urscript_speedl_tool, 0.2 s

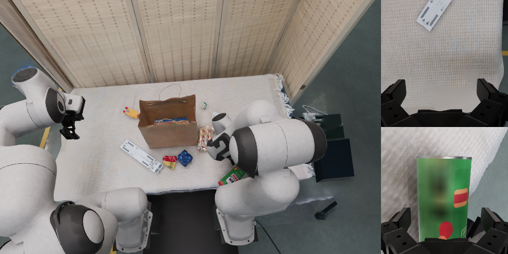R 244 1073 337, 39 81 -44, 55 -59 -59, 85. L -480 791 421, 1 100 0, 4 0 -100, 85. Camera 1132, -1 88 47, 100 1 0

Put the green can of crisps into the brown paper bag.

speedl(in_tool([-0.001, 0.000, 0.029, 0.01, -0.02, 0.01]), a=5) # right
rq_move(1) # right
speedl(in_tool([0.000, 0.000, 0.000, 0.00, 0.00, 0.00]), a=5) # left
rq_move(0) # left
